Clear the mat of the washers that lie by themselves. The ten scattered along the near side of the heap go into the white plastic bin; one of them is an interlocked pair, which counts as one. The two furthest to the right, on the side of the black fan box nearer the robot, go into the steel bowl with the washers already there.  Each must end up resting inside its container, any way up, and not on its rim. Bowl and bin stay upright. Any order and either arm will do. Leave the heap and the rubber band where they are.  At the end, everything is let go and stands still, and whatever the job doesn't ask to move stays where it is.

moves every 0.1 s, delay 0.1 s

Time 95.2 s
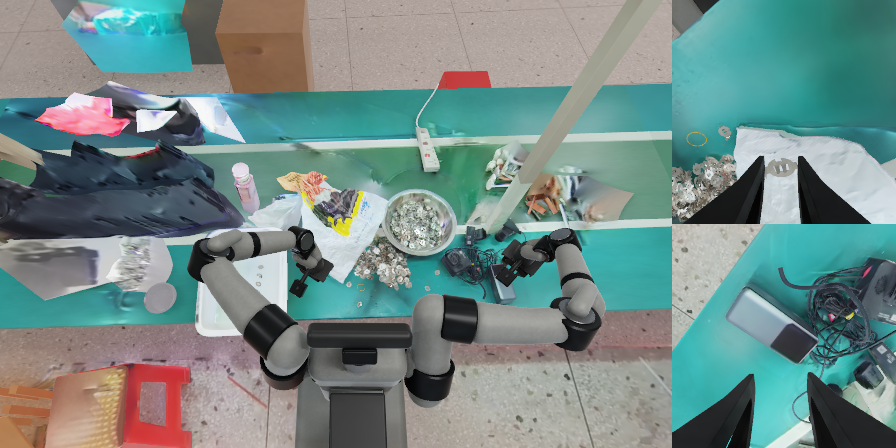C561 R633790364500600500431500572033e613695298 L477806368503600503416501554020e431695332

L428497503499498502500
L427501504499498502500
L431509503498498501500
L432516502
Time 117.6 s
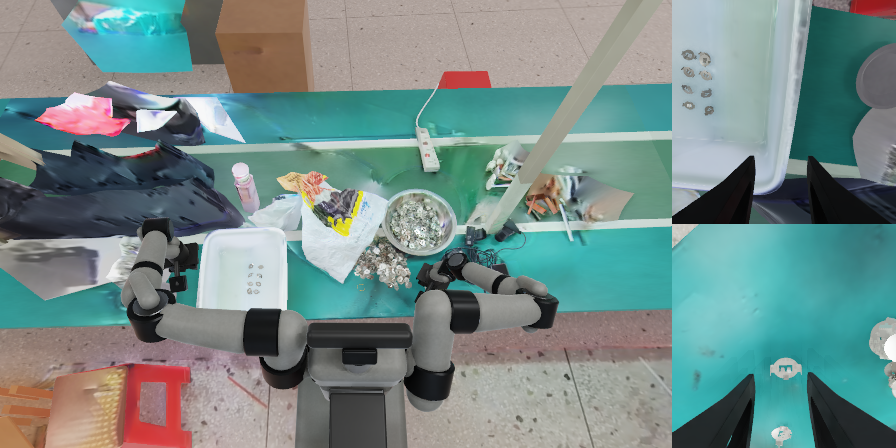C561 R578836366501600499415501552033e610721313 L388780365500600500401500484032e412690303

R498505502
R500503502
hold
hold
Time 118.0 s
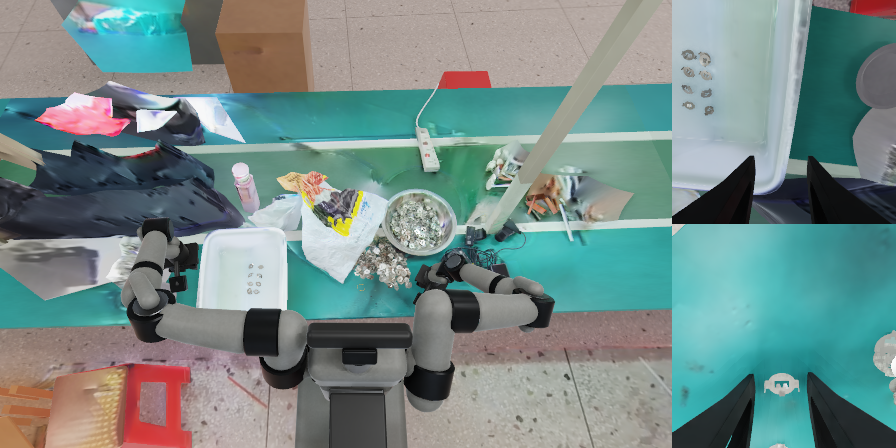C561 R578837366500600500415501552033e609723314 L388780365500600500401500484032e412690303

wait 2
R500500501500500500494
R500500501500500500494
R501500501500500500489
R502499500500500500489
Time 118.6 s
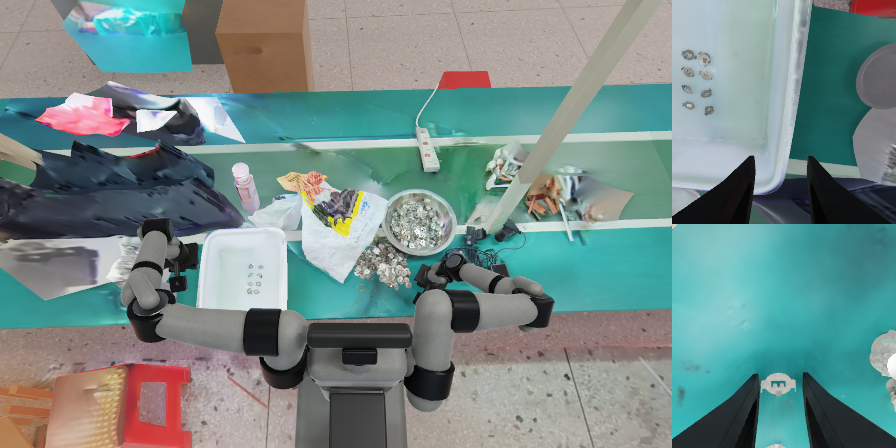C561 R577837366500600500415500552024e609723314 L388780365500600500401500484032e412690303

R501500500500500500489
R500500499500500500490
R500500499500500500494
R499500499500499500494
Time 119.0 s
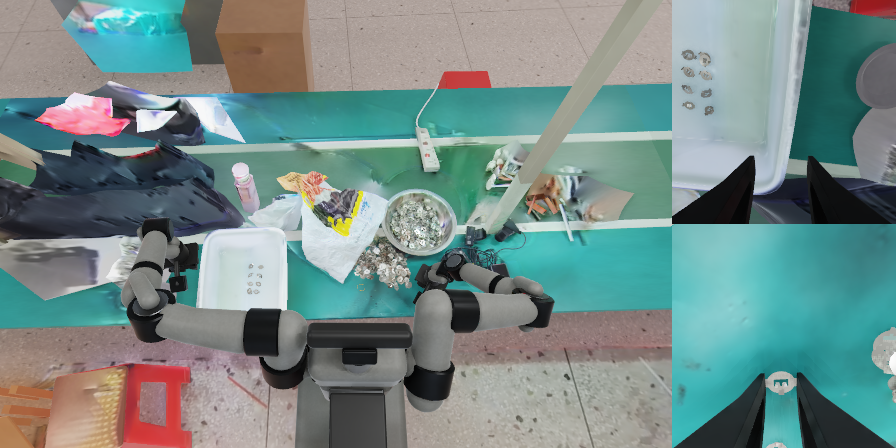C561 R578837367500600500415500552020e609723314 L388780365500600500401500484032e412690303

R499500499500499500494
R499499500500500500504
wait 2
R500490500
R500479500
R489465499500502501500
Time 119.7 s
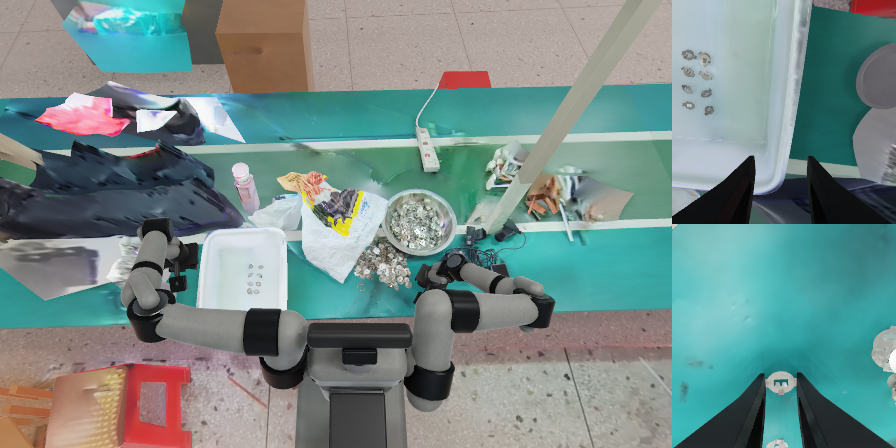C561 R578834367501600501415500552020e610721313 L388780365500600500401500484032e412690303

R478457497500503501500
R457458492500504502500
R445460491500506503500
R435467488499507504500
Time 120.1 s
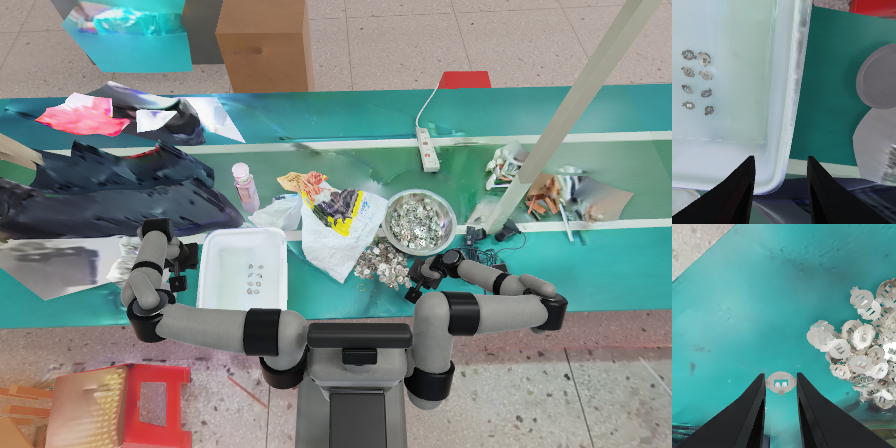C561 R563818364498600500418498557020e611714312 L388780365500600500401500484032e412690303

R433472489499507504500
R429477490499508505500
R426479489498508505500
R425482489498508505500
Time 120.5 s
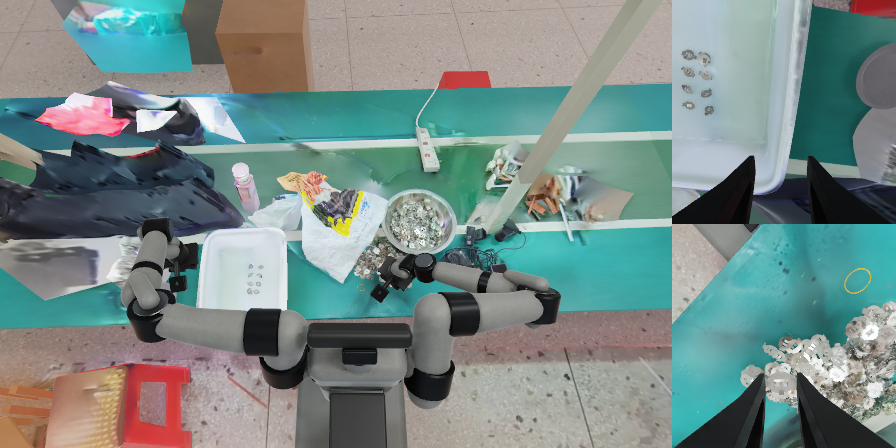C561 R537809361494600501427495568020e607718317 L388780365500600500401500484032e412690303

R423484488498508506500
R422486488498508506500
R422488487497508506500e454531539
R421490489498508507500e446530538
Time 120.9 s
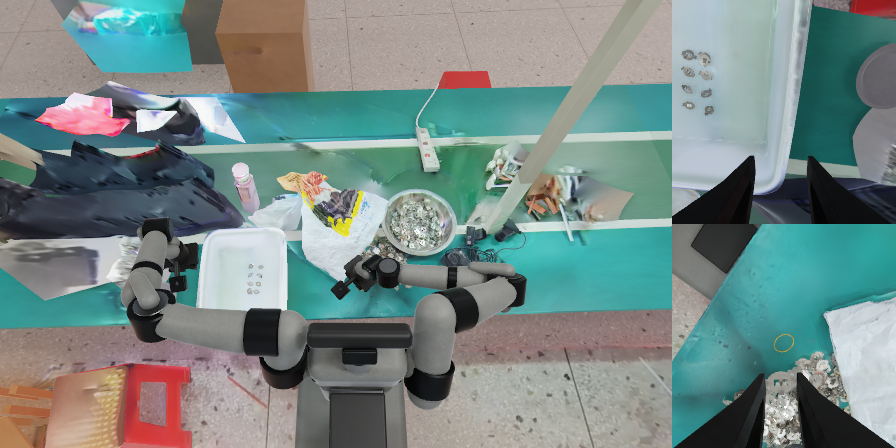C561 R506803358486599501437490577020e594730331 L388780365500600500401500484032e412690303

R424492492498509506500
R422493491498509506500
R421496488497508506500
R421500488498508505500
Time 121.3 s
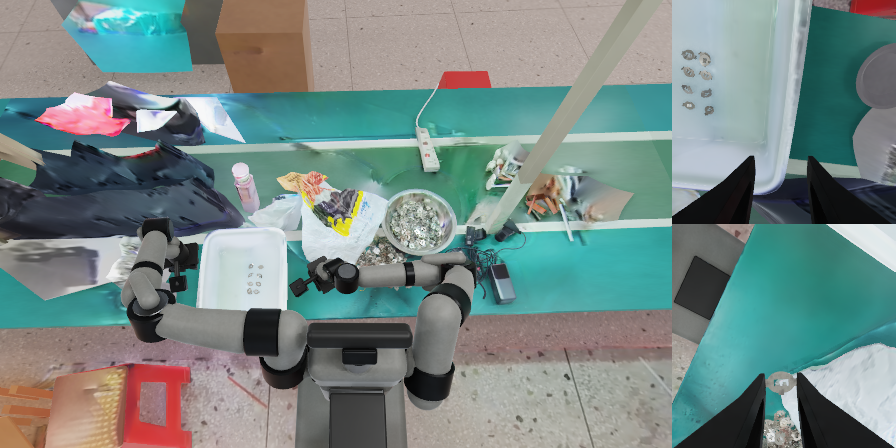C561 R477801357479598502451488586020e569742341 L388780365500600500401500484032e412690303

R422503489498508505500
R423508489498507505500
R425513491499507505500
R432527490499507505500
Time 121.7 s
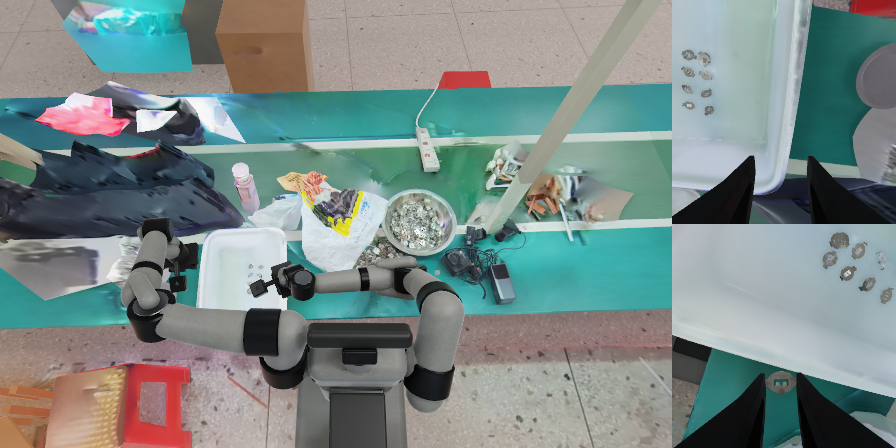C561 R448807356475597503462487592020e542752340 L388780365500600500401500484032e412690303

R436536489498506505500
R453542490498504503500
R466541492498503503500
R477532495499502503500
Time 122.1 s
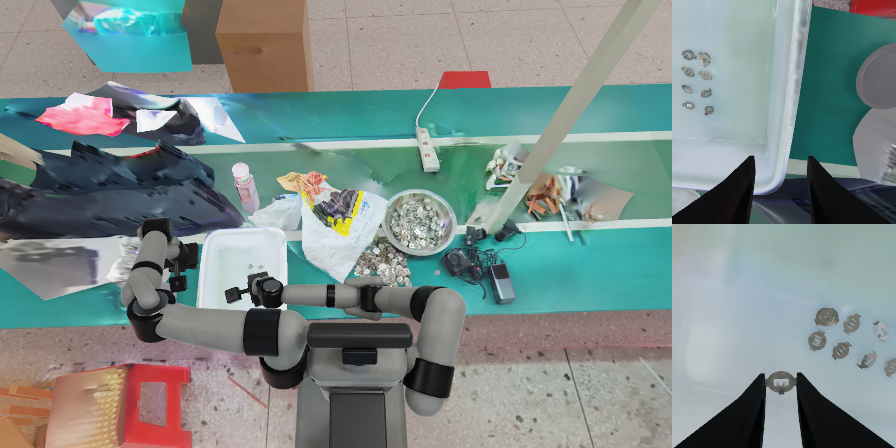C561 R430824354471596505469486594020e523759331 L388780365500600500401500484032e412690303

R484526496
R489514500
R492506500
R495501501
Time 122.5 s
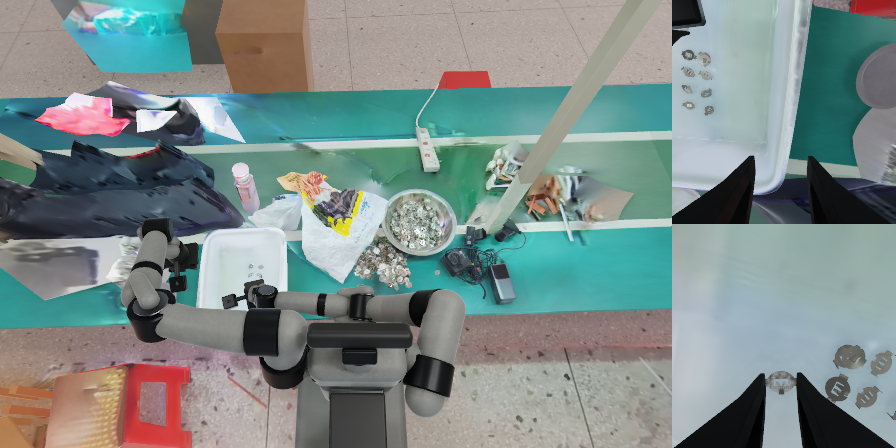C561 R426833353470595504470487595020e518761326 L388780365500600500401500484032e412690303

R497499502
R498498501
R498498500
R498498500
R498498500
R499498501
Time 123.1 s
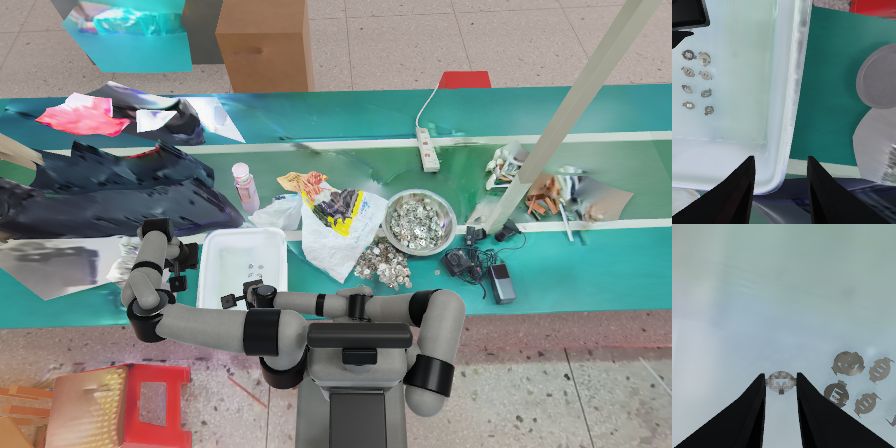C561 R425832353470595504471487595020e517760326 L388780365500600500401500484032e412690303

R499499501
hold
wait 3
R504491500500500500514
R506481499500499500514
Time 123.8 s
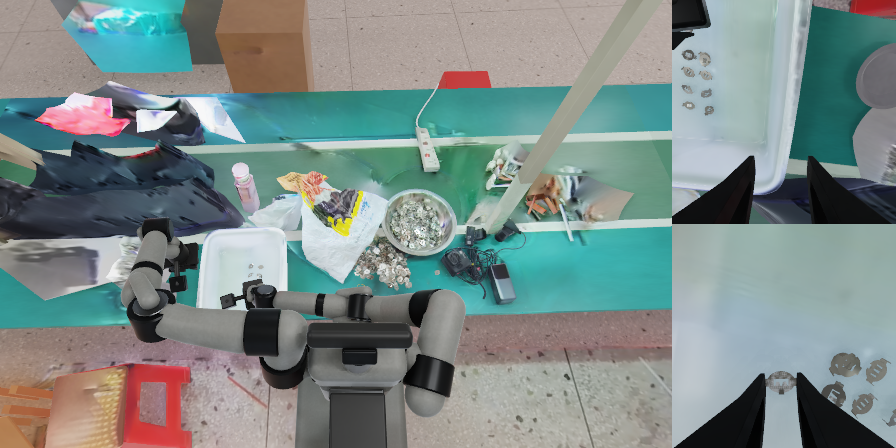C561 R425831354469595505471486595023e519760327 L388780365500600500401500484032e412690303

R513466500501496499510
R520459499501493498500
R536455506501490497500
R549457510502487496500
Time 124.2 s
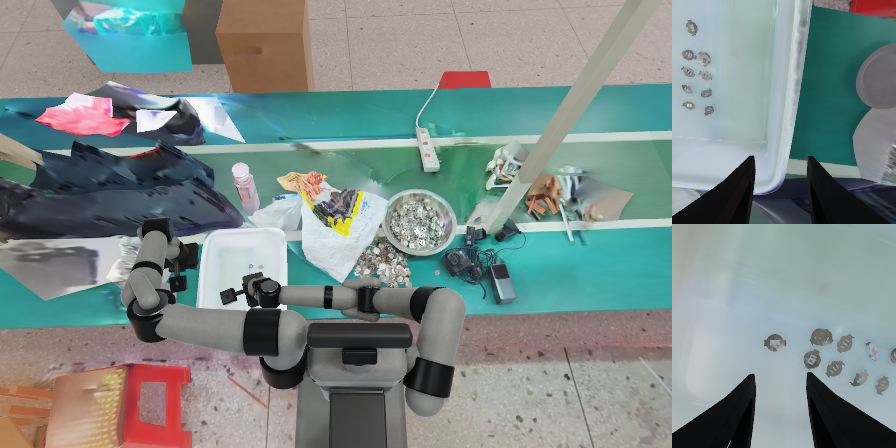C561 R431813354468595503462485591032e529756334 L388780365500600500401500484032e412690303

R564468515503486495500
R571477518503485495500
R576487517502483494500
R577492516502482494500
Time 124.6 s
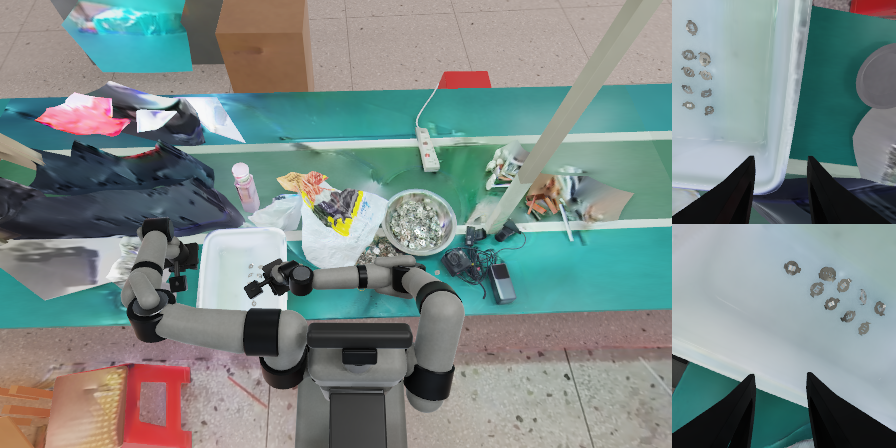C561 R456801358472596500441483579032e554746343 L388780365500600500401500484032e412690303

R578496516503481494500
R578497514503480494500
R578499514502480494500
R577500514502479494500
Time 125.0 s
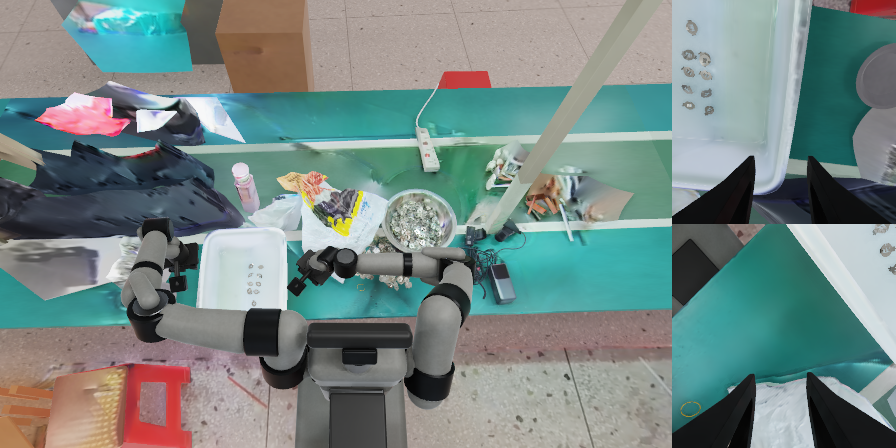C561 R484799364478598497419484556032e580733341 L388780365500600500401500484032e412690303

R577502514502479494500
R576503513503479495500
R575504514503480496500
R576507515503481495500
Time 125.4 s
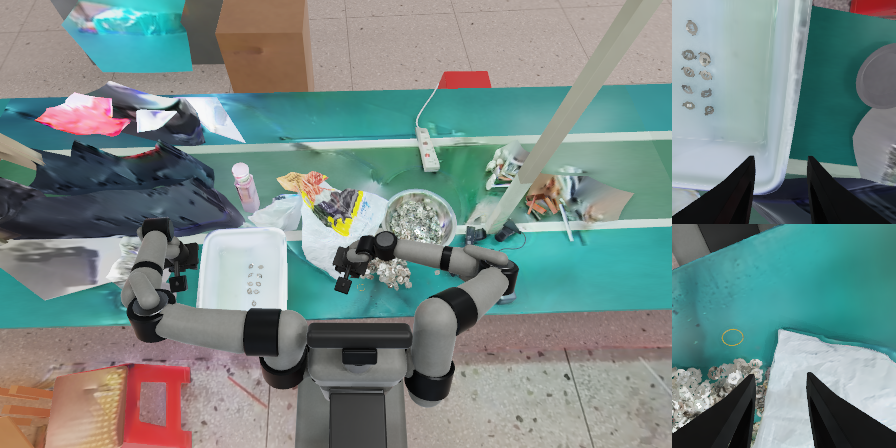C561 R513800367485599494404487525032e596721332 L388780365500600500401500484032e412690303

R576508517504481495500
R573509515504480495500
R573512514503481495500
R571513513503482496500
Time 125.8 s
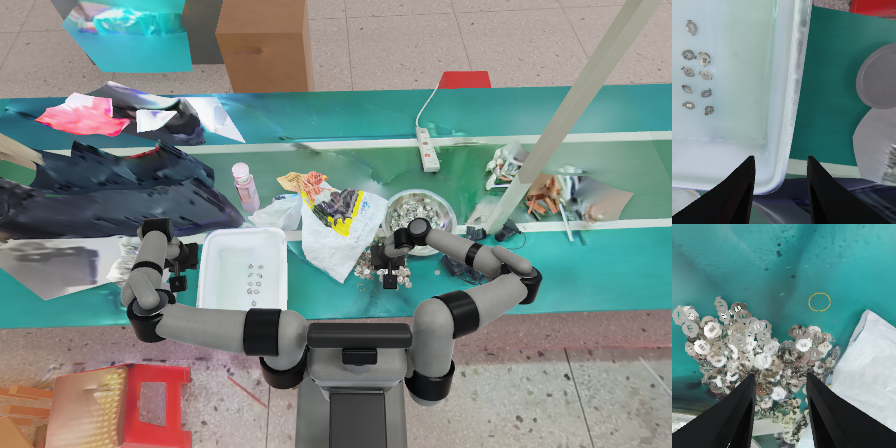C561 R543804373493600496400493493032e603715326 L388780365500600500401500484032e412690303

R570517513502483497500
R569522509501484497500
R566528507501487497500
R563532505500488497500
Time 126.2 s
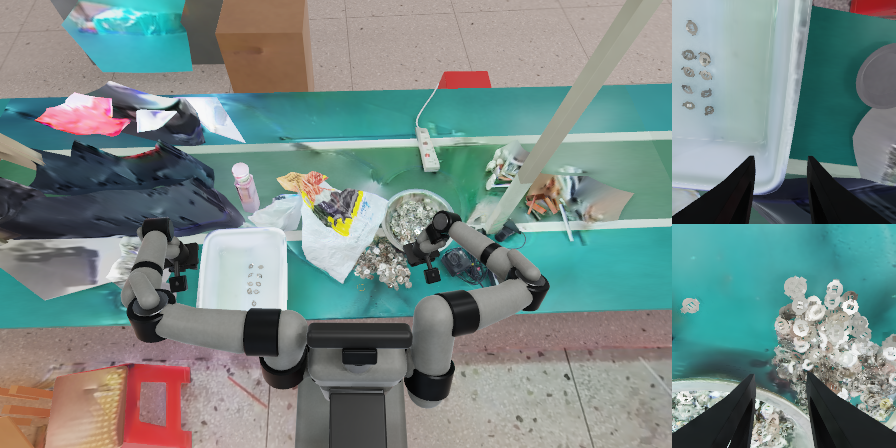C561 R570811380498600501405498469032e605718323 L388780365500600500401500484032e412690303

R551537502499490498500
R539539500499493499500
R518535500499495500500
R504530501
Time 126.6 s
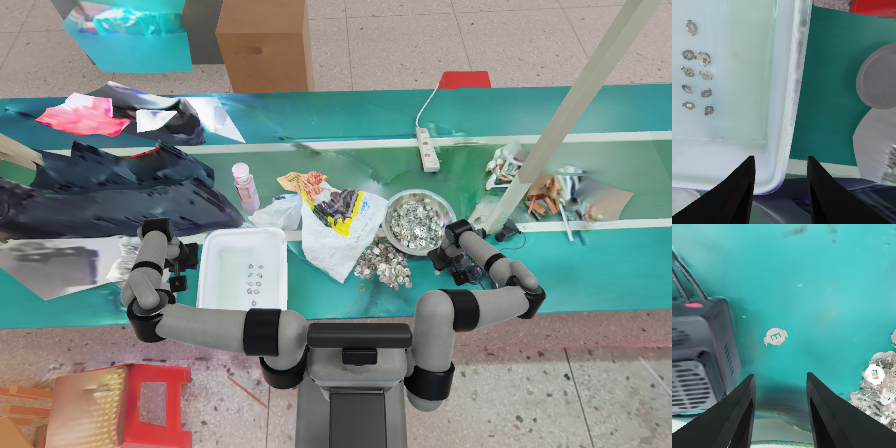C561 R590825381502600499409501459032e606726322 L388780365500600500401500484032e412690303

R495519502
R495512501e493498507
R499506499e496494505
R499499502
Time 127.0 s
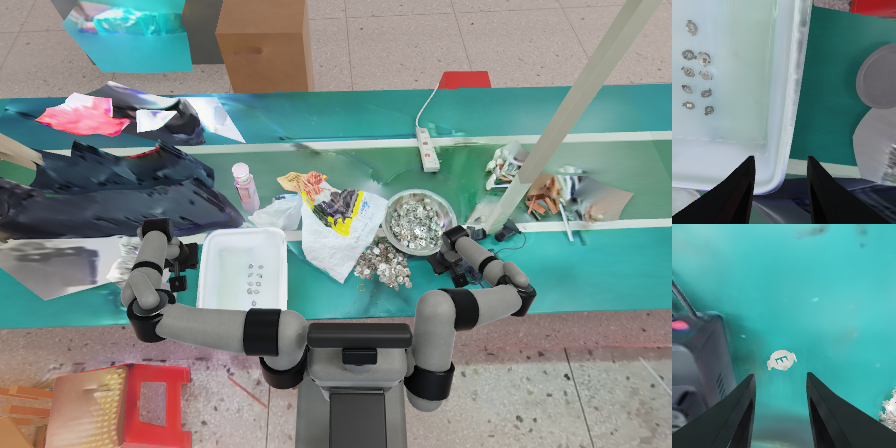C561 R589832379502600498410501457032e604729324 L388780365500600500401500484032e412690303

R498496506
R497497504
R497498503
R498499502
